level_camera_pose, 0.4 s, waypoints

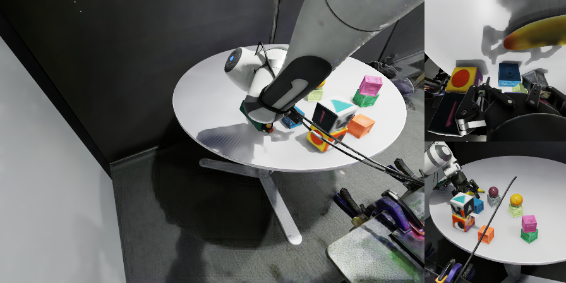R 250 486 590, 63 75 21, -34 2 94, 88. Camera 533, -6 71 70, 100 8 0
R563622397563575521466502594088

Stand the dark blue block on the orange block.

R564626400563574523465500594088
